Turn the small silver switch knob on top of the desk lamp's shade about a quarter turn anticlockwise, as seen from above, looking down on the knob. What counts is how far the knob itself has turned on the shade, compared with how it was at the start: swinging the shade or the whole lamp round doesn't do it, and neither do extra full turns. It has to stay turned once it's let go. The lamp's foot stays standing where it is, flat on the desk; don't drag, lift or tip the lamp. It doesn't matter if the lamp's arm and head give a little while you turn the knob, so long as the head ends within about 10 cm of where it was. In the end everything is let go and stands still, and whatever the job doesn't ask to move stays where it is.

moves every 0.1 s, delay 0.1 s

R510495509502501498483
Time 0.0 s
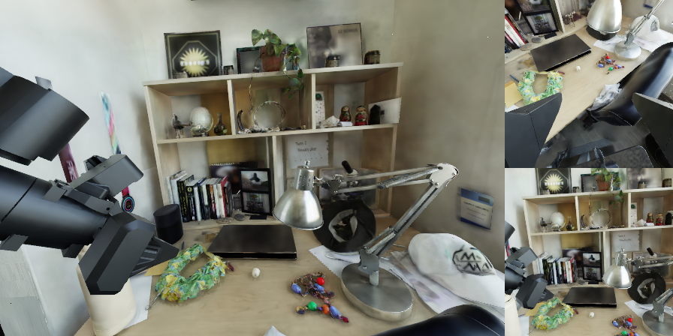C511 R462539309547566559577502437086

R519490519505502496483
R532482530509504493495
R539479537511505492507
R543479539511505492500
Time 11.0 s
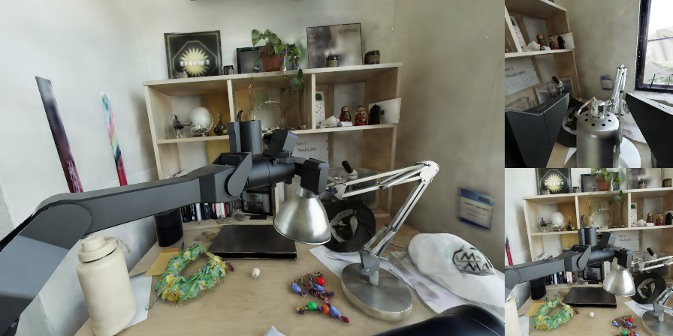C511 R536522355588502548547512413069

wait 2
R500499500500500500460
R499500501500500500460
R500500500500500500460
R500499500500500500475
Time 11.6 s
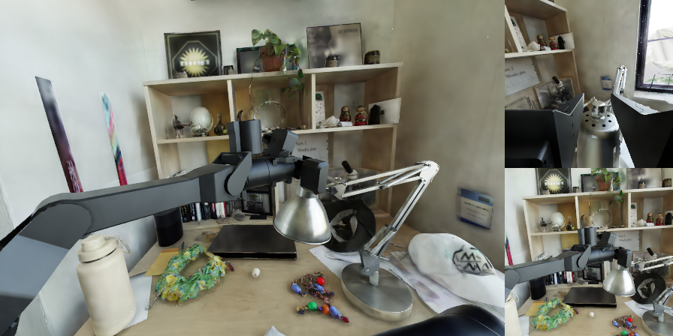C511 R536521355588502548547512413023

R500500500500499500495
hold
hold
hold
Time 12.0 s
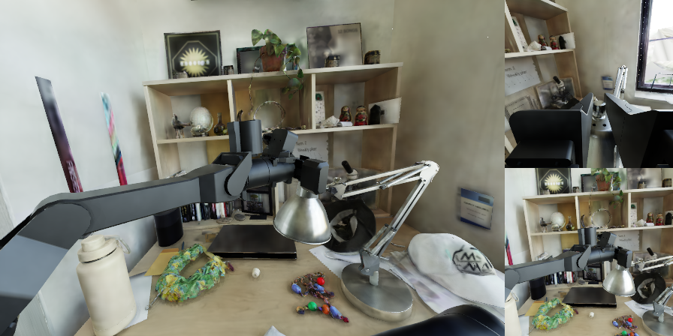C511 R536522355587502549548512413011

hold
R500501500501493500504
R499500501503486499500
R499500502504481499500
R499501502503481500500
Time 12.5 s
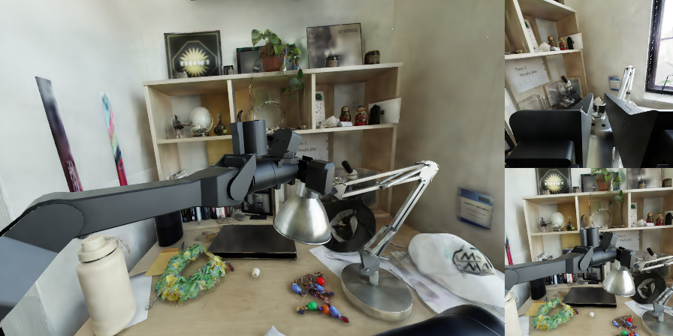C511 R536521356579499562561514422011

R499500501503482500500
R499501501503482500500
R499500500504482499500
R499500500504481500500
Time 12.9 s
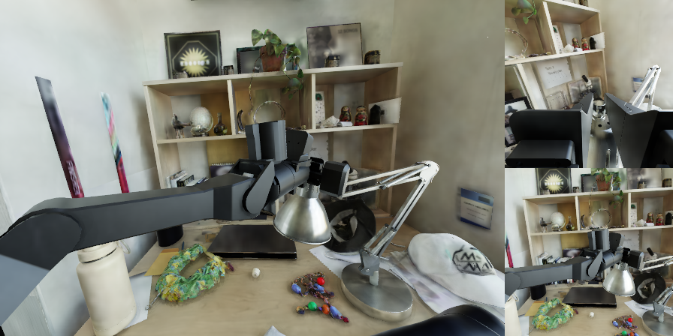C511 R536521356560496580579517441011

R499501501502488500500
R500500500501496500500
hold
hold
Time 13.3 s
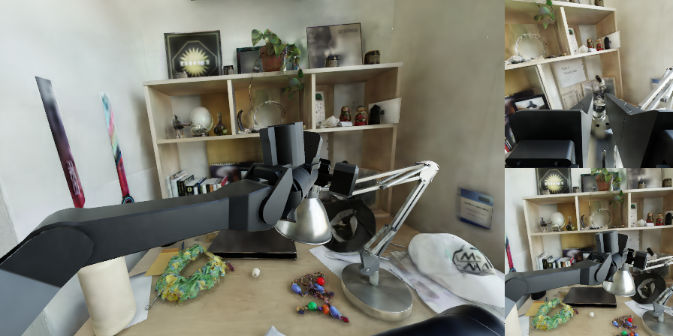C511 R536521356552494585584519450011

hold
R501501499500500501522
R500500499500500500522
R500500500500500500515
